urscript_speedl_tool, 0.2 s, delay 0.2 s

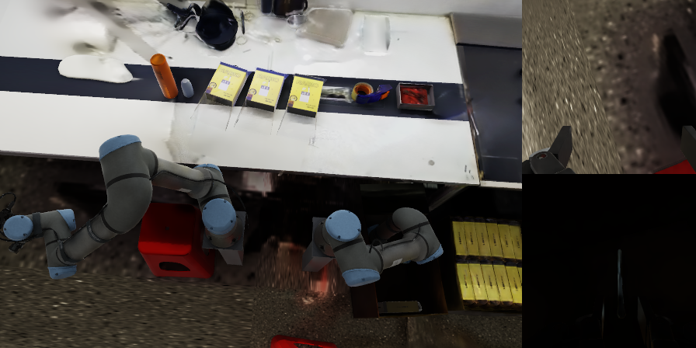R 593 2181 378, -54 81 24, 30 -8 95, 30. L -877 1364 297, -46 88 13, 39 7 92, 88. Camera 1475, 0 93 37, 100 0 0

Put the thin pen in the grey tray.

speedl(in_tool([0.000, -0.001, 0.008, 0.00, 0.00, 0.00]), a=5) # right
rq_move(177) # right
speedl(in_tool([0.000, 0.000, 0.000, 0.00, 0.00, 0.00]), a=5) # left
rq_move(0) # left
